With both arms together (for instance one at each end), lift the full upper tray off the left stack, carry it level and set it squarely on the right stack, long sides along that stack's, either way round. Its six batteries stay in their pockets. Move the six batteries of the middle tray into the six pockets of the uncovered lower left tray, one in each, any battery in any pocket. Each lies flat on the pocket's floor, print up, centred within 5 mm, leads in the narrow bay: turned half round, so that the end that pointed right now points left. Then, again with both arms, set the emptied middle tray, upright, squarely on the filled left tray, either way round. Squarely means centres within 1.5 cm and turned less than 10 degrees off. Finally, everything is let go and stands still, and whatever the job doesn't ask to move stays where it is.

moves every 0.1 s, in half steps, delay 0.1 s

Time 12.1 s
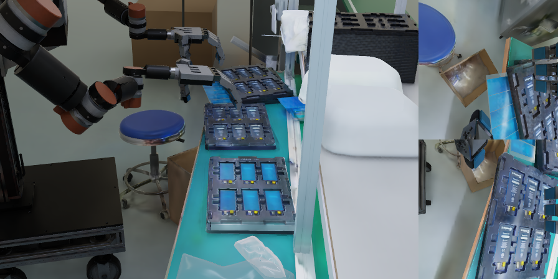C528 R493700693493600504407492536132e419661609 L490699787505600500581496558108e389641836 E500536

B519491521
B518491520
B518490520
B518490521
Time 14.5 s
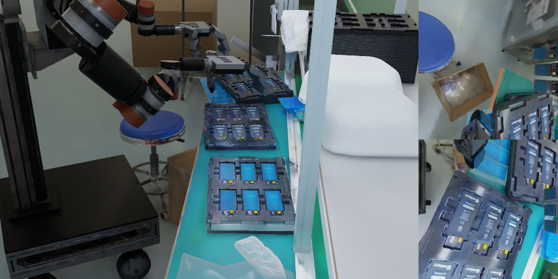C528 R517700718493600503402492518132e459661622 L497699810505600501570496572108e389641840 E500536

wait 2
R514510488499502502500 L524512490500502500500
R528520475499504502500 L546524483499504502500
R533522468498506499500 L552530479
R532524470 L553528477500504500500
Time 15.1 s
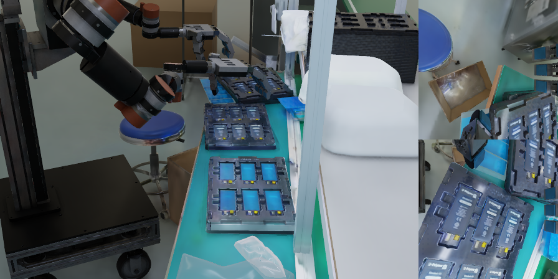C528 R521703716492600503402492520132e460661621 L502703809505600500570497571109e392641833 E500535

R520530484 L531534483
R510534498 L509536495
R505524504 L505524498500500500487
R507512505 L509512499502500501487
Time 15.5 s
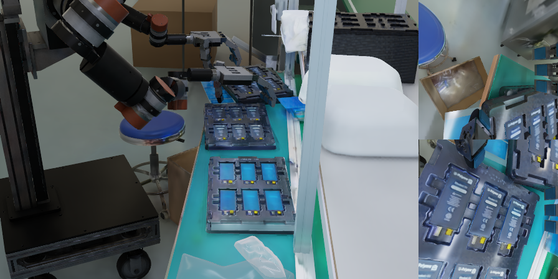C528 R524709713492600503403492521132e461661620 L509709806505600499572497569103e396641817 E500535

R506504507 L508506497
R503500508 L504504495e497514488
R501500509 L506502492500500500496e491520492
R497500512 L502504490
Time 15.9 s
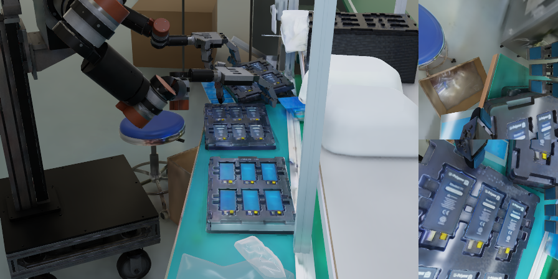C528 R525710715493600502403492521132e461661622 L510710805505600501572496569094e397641810 E500535

R496500509 L501504494
R498500506
R497500503
hold
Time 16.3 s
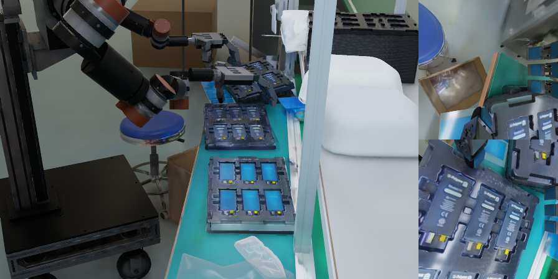C528 R526710715493600502403493521132e461661623 L510710805505600501572496570090e396643808 E500535

hold
hold
hold
hold
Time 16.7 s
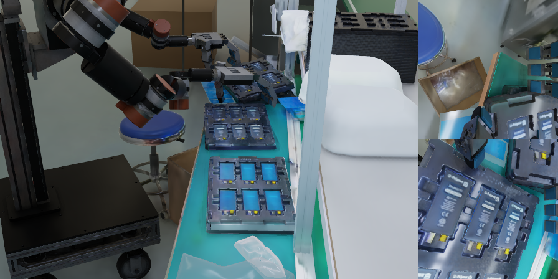C528 R525710715493600502403493521132e461661623 L510710805505600501571496570090e396643807 E500535

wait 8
R498500504 L502498496
R498498506 L502496494
R498494506 L501496494
R497492507 L501494494e492512525
